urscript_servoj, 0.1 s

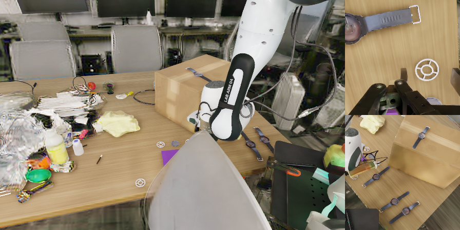R joints -10 41 -3 -136 -2 176 -40, 444 -105 56, -2 1 -100, -52 85 2, 55. Camera 309 544 700, 35 -76 -55, -90 -43 3
servoj([-0.1762, 0.7093, -0.0563, -2.3663, -0.0404, 3.0795, -0.7000])
rq_move(84)

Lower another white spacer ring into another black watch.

servoj([-0.1527, 0.7795, -0.0573, -2.3309, -0.0511, 3.1351, -0.7060])
rq_move(83)
